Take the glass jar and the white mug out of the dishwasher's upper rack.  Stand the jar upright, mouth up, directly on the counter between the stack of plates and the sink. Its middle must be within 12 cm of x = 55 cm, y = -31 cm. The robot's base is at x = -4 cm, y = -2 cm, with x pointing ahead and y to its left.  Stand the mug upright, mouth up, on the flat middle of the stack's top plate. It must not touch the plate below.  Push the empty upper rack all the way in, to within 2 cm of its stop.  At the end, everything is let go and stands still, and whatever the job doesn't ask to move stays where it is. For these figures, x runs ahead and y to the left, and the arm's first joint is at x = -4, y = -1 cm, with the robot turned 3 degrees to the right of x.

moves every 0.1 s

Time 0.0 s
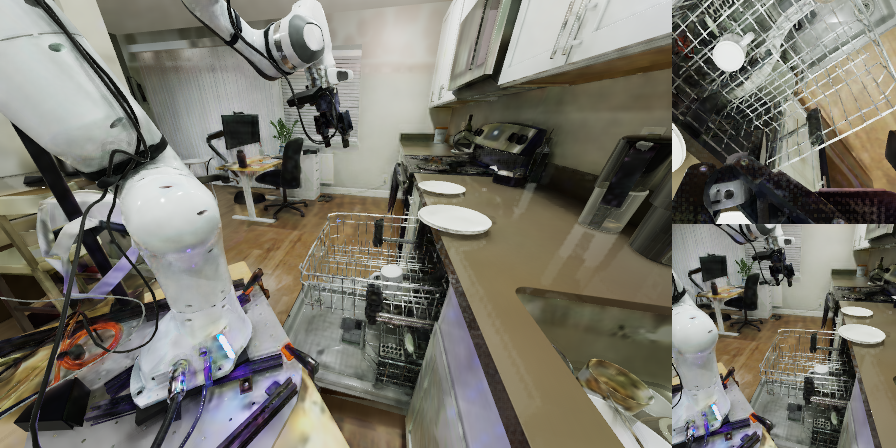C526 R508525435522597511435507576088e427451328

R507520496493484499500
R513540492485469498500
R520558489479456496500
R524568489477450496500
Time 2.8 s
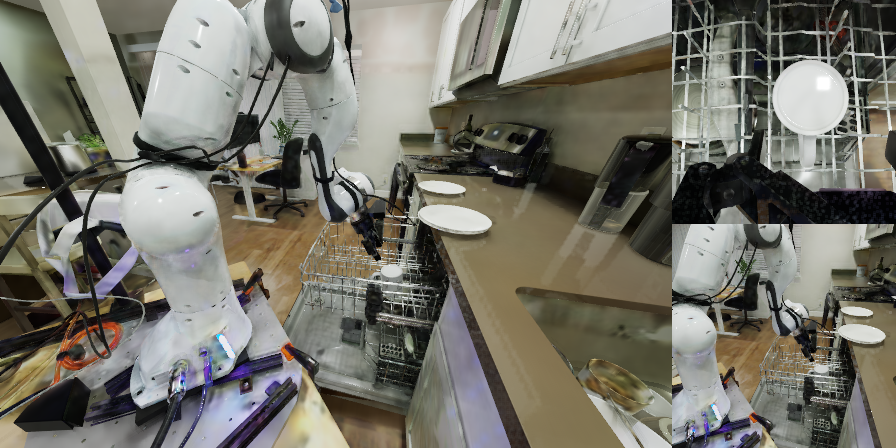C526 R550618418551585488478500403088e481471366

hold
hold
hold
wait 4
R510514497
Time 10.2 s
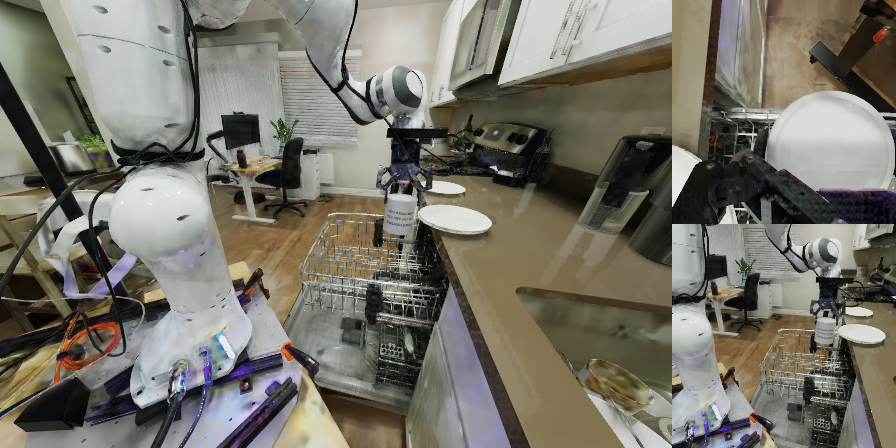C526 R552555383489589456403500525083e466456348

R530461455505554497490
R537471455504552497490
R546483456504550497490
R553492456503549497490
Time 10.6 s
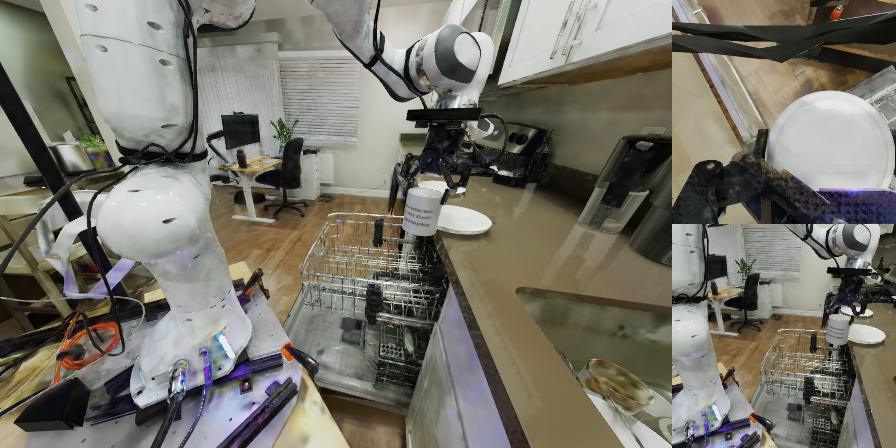C526 R559547366471591471430501571083e470457344

R559499457502548497490
R562501456502548498490
R560504460502544498490
R557506463502540498490
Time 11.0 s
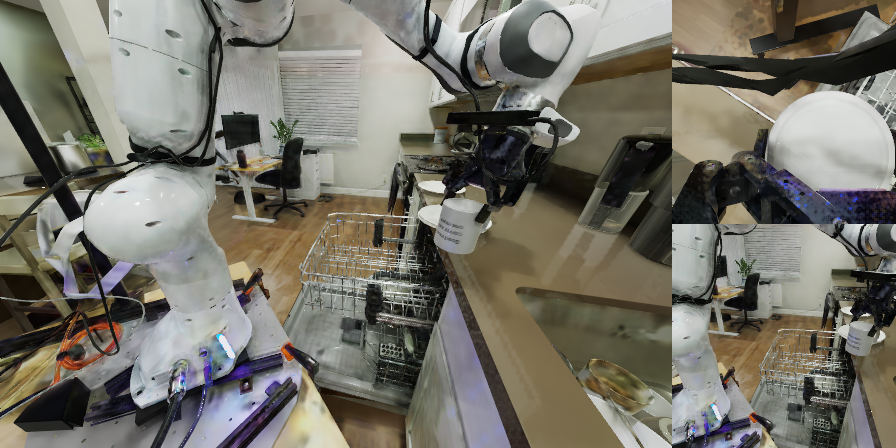C526 R572549350463592489471500596083e481462341

R544516477501528498490
R532525490500517499490
R521527502500508499490
R518525507500503498490
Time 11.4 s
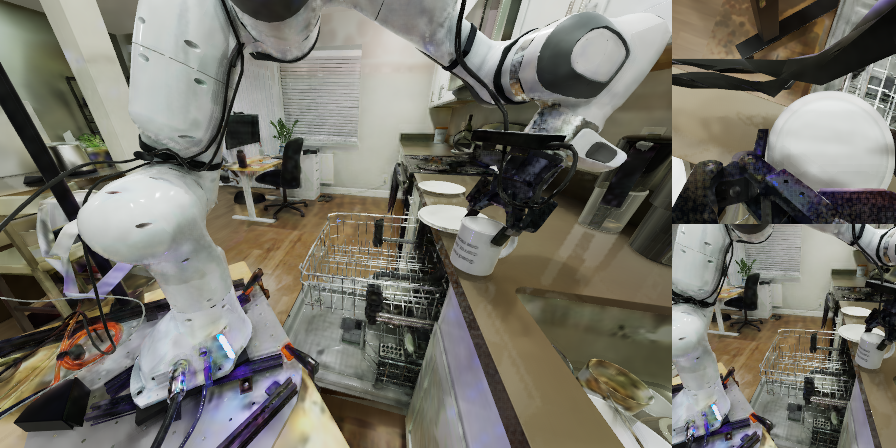C526 R578557345461592496490500599083e489467340

R516518507500501497490
R514512506500501497490
R513508505501500496490
R512510504501500496490
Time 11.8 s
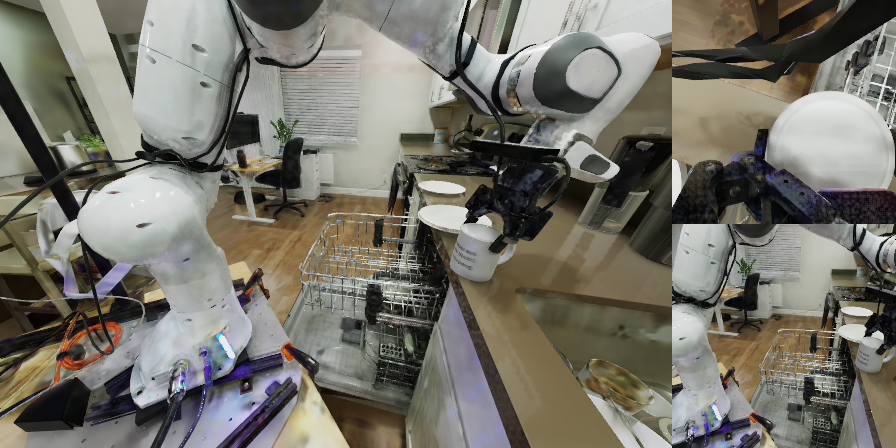C526 R579560345461592496490500600083e490468340

R512510504501500497490
R512510504501500497490
R512510504501500497490
R512510504501500497490
R512510504501500497490
R512510504501500497490
R511509504501500497490
R511509504
R506505502
R502501501
R501501501501500497514
R501501501501500497505
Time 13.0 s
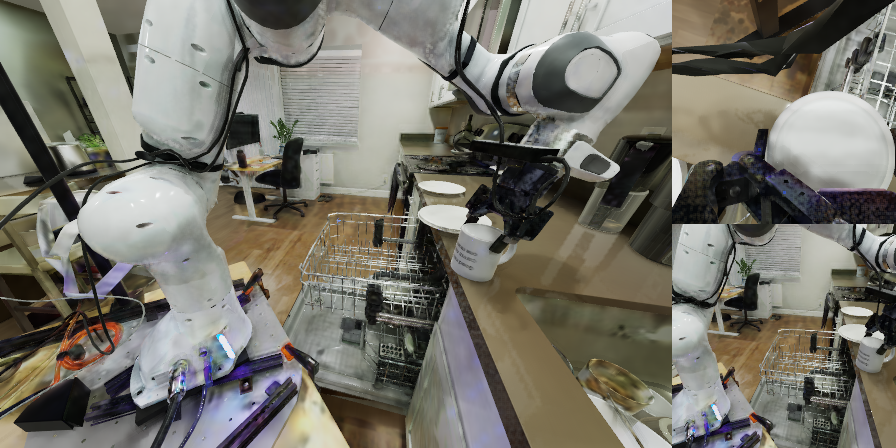C526 R579560345461592496491500600085e490468340

R502501501501500498505
hold
R502499501
R502498501
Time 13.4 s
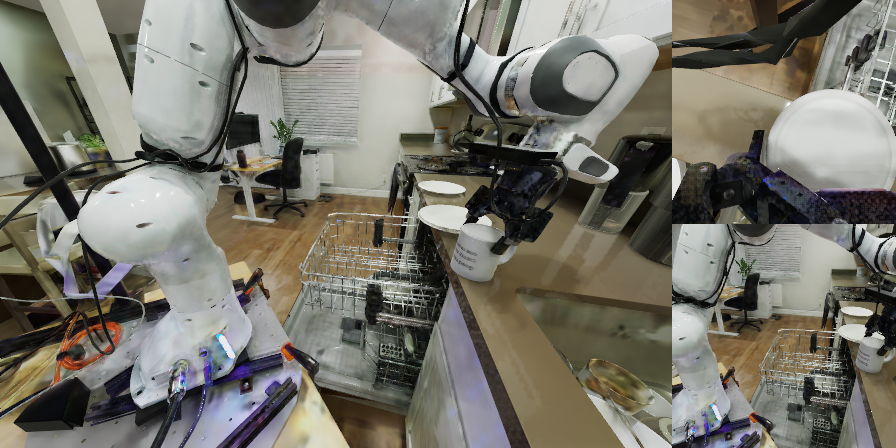C526 R580561345462593496491500600088e490468340

R501497501
R500497501
R499498500
hold
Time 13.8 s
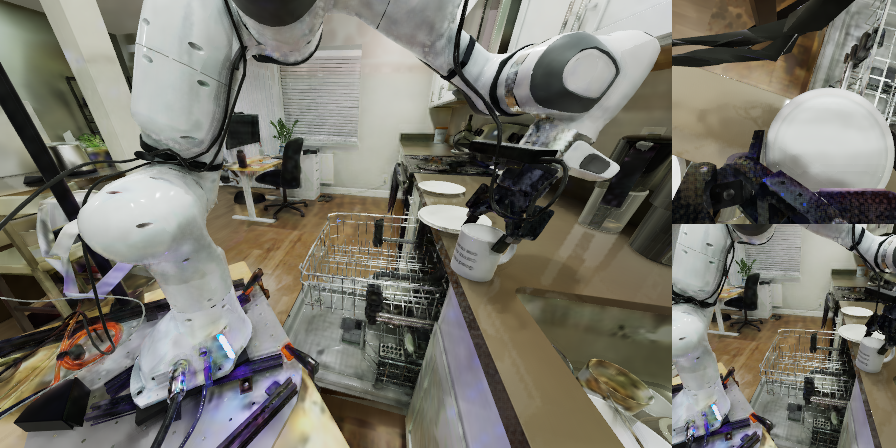C526 R580560346463593497491500600088e489467340

hold
R498486500500500495500
R497471500501500490500
R491464502499511481500
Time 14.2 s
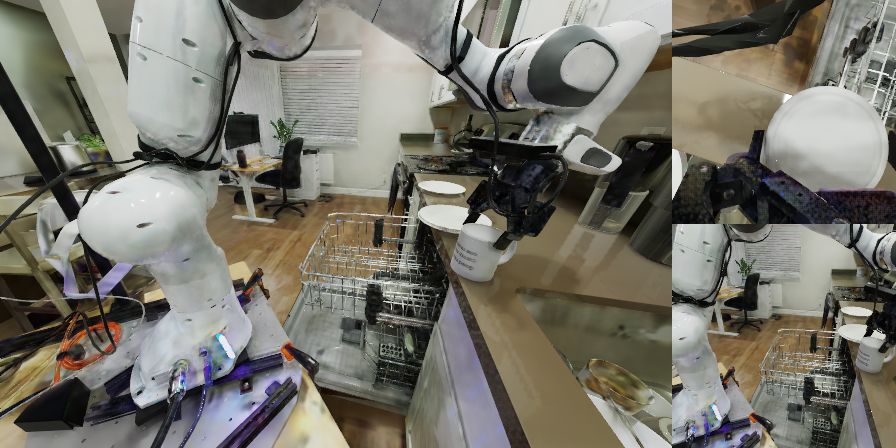C526 R581559346466594497491500600088e487466340

R485463504497523474500
R478470506494532468500
R472477506492536466500
R471487507489535463500
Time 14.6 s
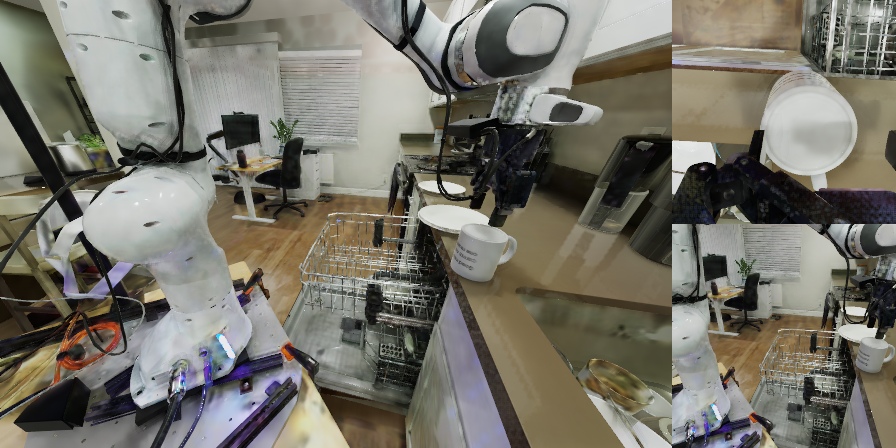C526 R580548348500600497523503597088e465454335

R473494508487533461500
R478500508485527462500
R483503507488519471500
R488504506487516473500
